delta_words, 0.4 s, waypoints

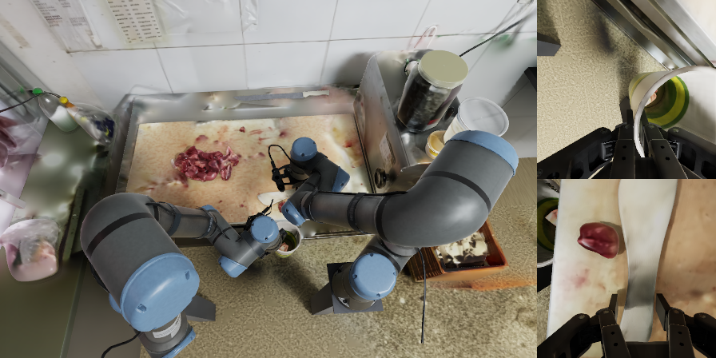R 101 1042 485, 1 100 0, -29 0 96, 46. L 11 1099 286, 9 99 9, 72 -13 68, 8. Camera 1058, -1 89 46, 100 1 0

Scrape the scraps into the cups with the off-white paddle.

R right 1 near 5 tipaway 0 close 40 L right 0 tipaway 0 close 8
